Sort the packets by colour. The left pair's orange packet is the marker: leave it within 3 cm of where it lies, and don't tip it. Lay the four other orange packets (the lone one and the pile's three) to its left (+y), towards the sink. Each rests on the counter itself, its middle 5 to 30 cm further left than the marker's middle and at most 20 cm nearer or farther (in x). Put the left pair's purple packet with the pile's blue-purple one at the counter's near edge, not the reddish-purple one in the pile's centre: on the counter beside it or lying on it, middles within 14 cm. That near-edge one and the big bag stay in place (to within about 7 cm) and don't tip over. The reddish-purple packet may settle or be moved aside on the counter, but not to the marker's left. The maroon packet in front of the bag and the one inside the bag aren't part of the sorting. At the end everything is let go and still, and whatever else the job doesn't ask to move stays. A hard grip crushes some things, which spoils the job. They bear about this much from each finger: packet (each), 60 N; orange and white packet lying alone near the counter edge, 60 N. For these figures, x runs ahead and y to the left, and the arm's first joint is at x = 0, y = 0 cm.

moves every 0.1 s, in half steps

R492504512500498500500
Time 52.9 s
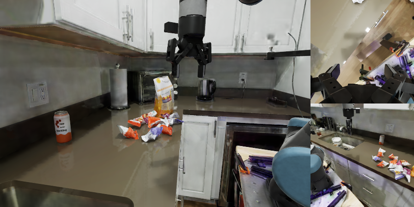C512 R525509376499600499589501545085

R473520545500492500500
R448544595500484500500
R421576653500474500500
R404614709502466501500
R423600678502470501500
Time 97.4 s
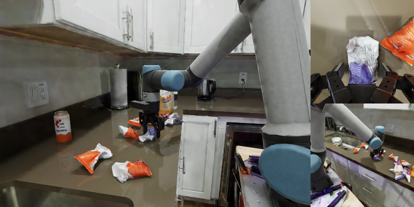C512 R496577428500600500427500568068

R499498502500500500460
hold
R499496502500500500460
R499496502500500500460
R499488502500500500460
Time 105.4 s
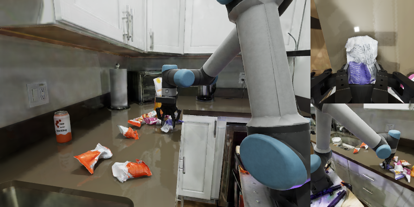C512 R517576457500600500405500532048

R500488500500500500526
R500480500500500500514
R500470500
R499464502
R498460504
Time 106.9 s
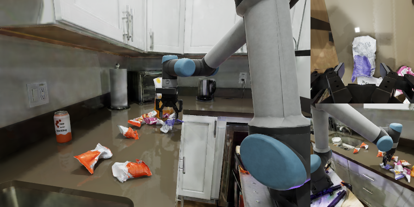C512 R518565457501600500405501532068

R498494504
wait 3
R500504500
R500504500
hold
R501504498
R501504498
R501504498
R484502506
R440500525500498500500
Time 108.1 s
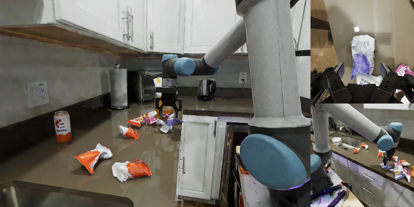C512 R517565457500600500405500532068

R381496549500494500500
R320494567500492500500
R277496569500490500500
R268502561500490500500
R300504542500492500500
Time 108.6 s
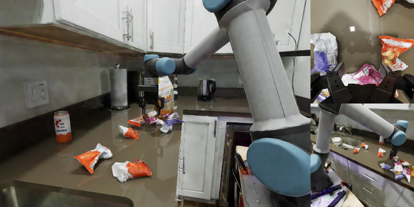C512 R495564466500600500404500529068

R359504525
R413504513
R454502505
R479500503
R490498502
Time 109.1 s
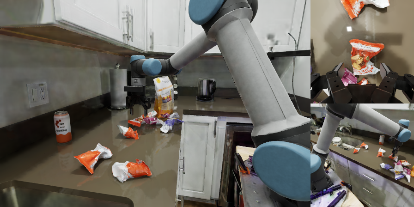C512 R478565468500600500404500527068

R495498502
hold
hold
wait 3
R503508499
R503516499
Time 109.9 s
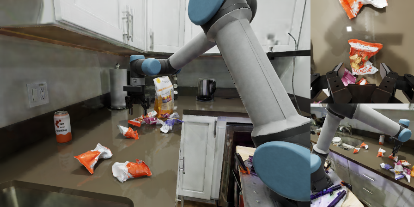C512 R477565469500600500404500527068

R503520499
R503524499
R503526499
R503526499
R503524499
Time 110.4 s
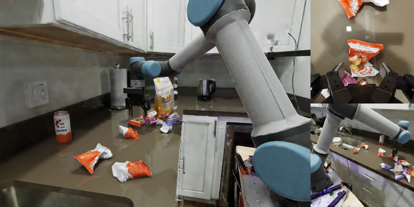C512 R477568469500600500404500527068

R503524497
R503522497
R503520497
R503520499
R503518499
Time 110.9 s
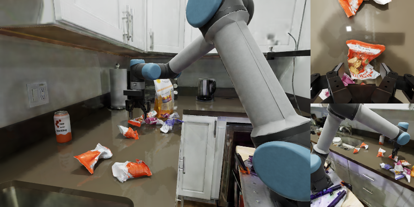C512 R477570469500600500404500527068

R503516499
R503514499
R503514499
R503514497
R503514497
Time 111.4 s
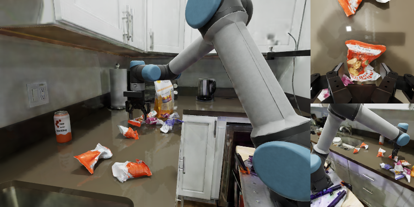C512 R477572469500600500404500527068

R503514497
R503514499
R503514499
R503512499
R503512499
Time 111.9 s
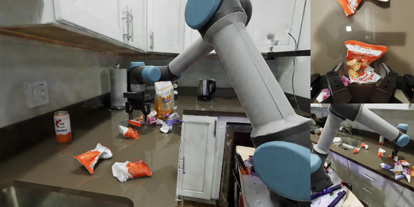C512 R477573469500600500404500527068

R503512497
R503512497
R503512497
R503510499
R503508499
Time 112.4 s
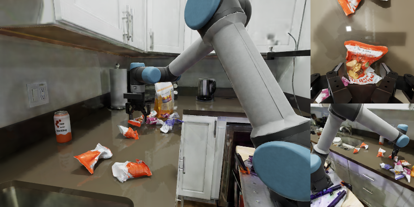C512 R477574469500600500404500527068

R503506499
R503506499
R503504499
R503504499
R503504499
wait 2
